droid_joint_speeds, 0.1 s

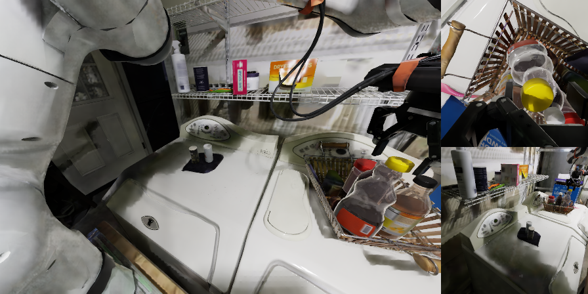R joints -7 33 -58 -84 30 103 -21, 431 -515 249, -1 2 -100, 72 70 1, 63. Camera 62 -322 441, 74 44 -51, 48 -87 -6

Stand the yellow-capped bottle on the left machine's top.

[0.00, 0.00, 0.00, 0.01, 0.00, -0.01, 0.00, 0.28]
